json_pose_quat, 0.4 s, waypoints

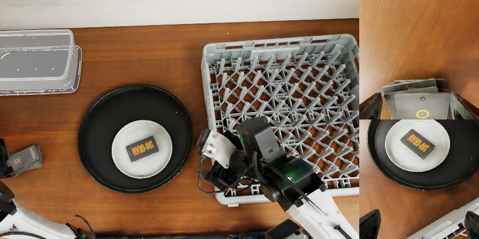R 201 -69 192, 30 60 -74, 89 -46 -1, 78. L 243 518 31, 0 0 -100, 90 44 0, 64. Camera 23 -7 900, 37 1 -93, -3 -100 -2
{"right": {"position": [0.201, -0.069, 0.192], "rotation": [0.191, -0.796, -0.485, -0.306], "gripper": 0.078}, "left": {"position": [0.243, 0.518, 0.031], "rotation": [0.001, 0.529, 0.849, 0.000], "gripper": 0.064}}

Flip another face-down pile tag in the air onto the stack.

{"left": {"position": [0.247, 0.521, 0.027], "rotation": [0.002, 0.525, 0.851, -0.003]}}
